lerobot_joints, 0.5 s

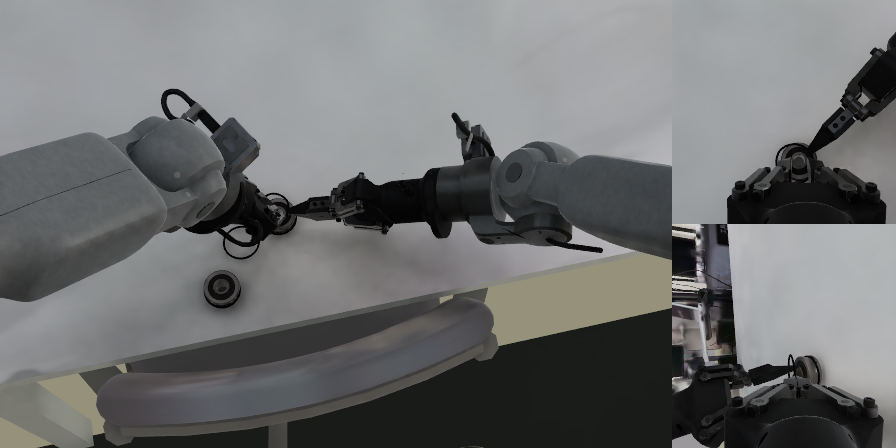R joints 0 53 -85 61 147 -25 -30, 542 -16 38, 28 86 -42, -13 -40 -91, 1. L joints -27 -76 107 -69 -95 23 7, 547 6 31, 20 -34 -92, -86 -50 0, 19. Camera 119 26 1093, 35 -8 -93, -22 -98 0
{"right_j1.pos": 0.2, "right_j2.pos": 53.1, "right_j3.pos": -85.4, "right_j4.pos": 61.0, "right_j5.pos": 146.8, "right_j6.pos": -24.7, "right_j7.pos": -29.7, "right_grip.pos": 1, "left_j1.pos": -26.7, "left_j2.pos": -76.3, "left_j3.pos": 107.2, "left_j4.pos": -69.5, "left_j5.pos": -95.0, "left_j6.pos": 23.1, "left_j7.pos": 6.8, "left_grip.pos": 21}

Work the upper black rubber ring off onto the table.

{"right_j1.pos": 0.1, "right_j2.pos": 53.1, "right_j3.pos": -85.4, "right_j4.pos": 60.9, "right_j5.pos": 146.8, "right_j6.pos": -24.7, "right_j7.pos": -29.6, "right_grip.pos": 0, "left_j1.pos": -26.5, "left_j2.pos": -76.3, "left_j3.pos": 107.5, "left_j4.pos": -69.5, "left_j5.pos": -94.9, "left_j6.pos": 23.3, "left_j7.pos": 6.9, "left_grip.pos": 10}
